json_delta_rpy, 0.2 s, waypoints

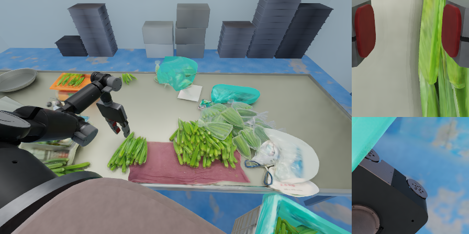R 143 -562 66, 0 0 -100, -79 -61 0, 106. L 387 635 62, 0 1 -100, 10 -99 -1, 56. Base. Head 30 48. Camera 66 41 862, 57 34 -74, 51 -86 -1

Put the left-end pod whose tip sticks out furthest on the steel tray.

{"right": {"rotation": {"roll": 0.0, "pitch": 0.1, "yaw": 0.0}}, "left": {"position": {"x": -2.8, "y": 0.4, "z": -1.7}, "rotation": {"roll": 0.0, "pitch": 0.2, "yaw": 0.1}, "grip": 0.56}}
